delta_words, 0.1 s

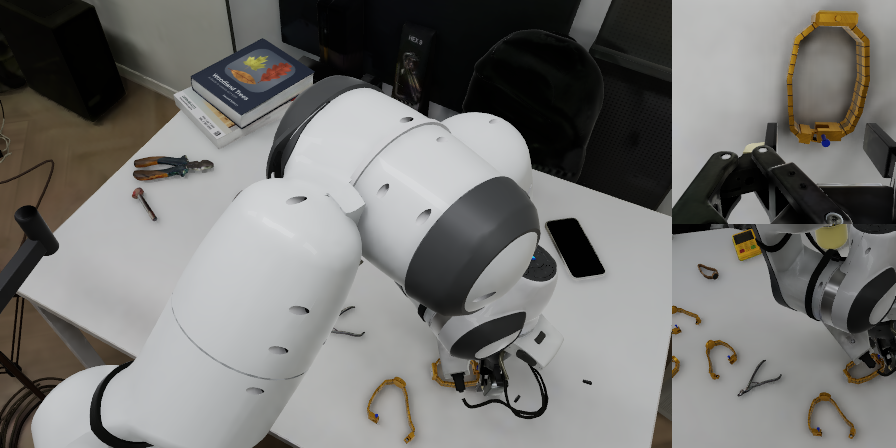R 251 947 414, 0 100 0, -6 0 100, 67. Camera 962, 0 79 62, 100 0 0

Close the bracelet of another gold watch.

R up 1 tipaway 0 close 13
